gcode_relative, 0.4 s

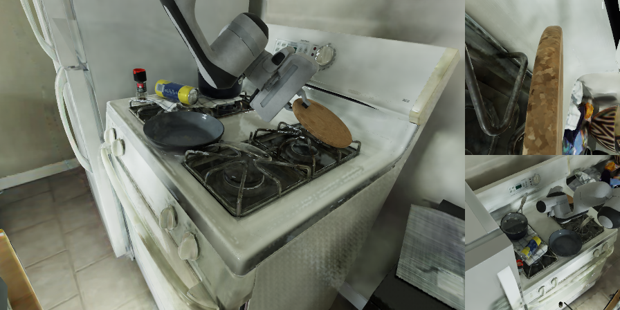R 754 10 105, 36 -77 -53, 22 -48 85, 13. Camera 222 -355 323, 54 66 -53, 79 -61 6

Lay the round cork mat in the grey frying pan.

G91 G1 X-2.8 Y1.5 Z37.2 A0.3 B-0.1 C0.2 S0.0
